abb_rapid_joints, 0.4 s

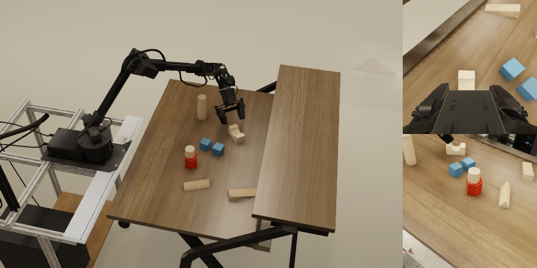R joints 39 39 -17 -41 75 103, 397 180 67, 41 -53 -75, -79 -62 1, 50. Camera 548 -877 1057, -17 69 -70, 97 23 0
MoveAbsJ [39.2,39.3,-17.0,-41.4,74.7,103.4], vmax, fine, tool0;
g_MoveTo 50.4;

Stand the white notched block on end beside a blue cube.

MoveAbsJ [40.0,42.6,-19.8,-43.6,76.1,106.3], vmax, fine, tool0;
g_MoveTo 51.0;
